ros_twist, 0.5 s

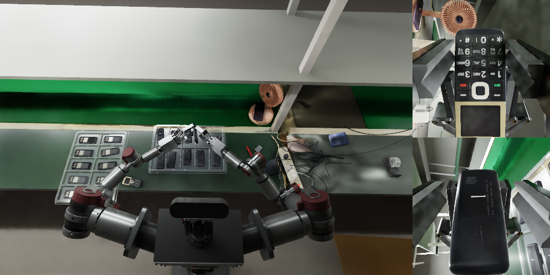R 505 18 223, 72 65 -22, -6 -26 -96, 61. L 527 51 213, 50 -84 19, 4 25 97, 47. Camera -163 -8 1319, 50 -1 -87, 1 -100 2

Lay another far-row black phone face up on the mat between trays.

right_twist: {linear: {x: 0.000, y: 0.000, z: 0.000}, angular: {x: 0.00, y: 0.00, z: 0.00}}
right_gripper: {position: 0.062}
left_twist: {linear: {x: -0.002, y: 0.007, z: 0.004}, angular: {x: 0.00, y: 0.00, z: 0.00}}
left_gripper: {position: 0.041}
